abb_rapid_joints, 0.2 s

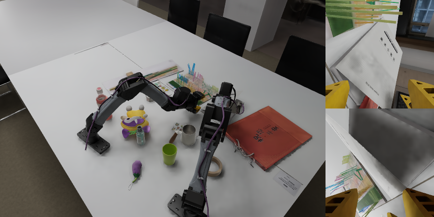R joints 17 130 103 -21 -2 86, 570 -130 102, 64 23 -73, -68 -28 -68, 49. L joints -33 137 87 31 -12 -98, 555 -10 81, 88 -33 -33, 33 -4 94, 66. Camera -357 -445 956, 57 45 -69, 62 -78 0
T_ROB_R: MoveAbsJ [16.8,130.0,103.5,-20.7,-1.7,85.8], vmax, fine, tool0;
T_ROB_R: g_MoveTo 49.4;
T_ROB_L: MoveAbsJ [-33.1,137.2,87.1,30.8,-11.5,-98.3], vmax, fine, tool0;
T_ROB_L: g_MoveTo 66.2;

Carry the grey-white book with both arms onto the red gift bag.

T_ROB_R: MoveAbsJ [17.6,126.8,89.2,3.8,-2.5,78.7], vmax, fine, tool0;
T_ROB_R: g_MoveTo 40.9;
T_ROB_L: g_MoveTo 65.1;
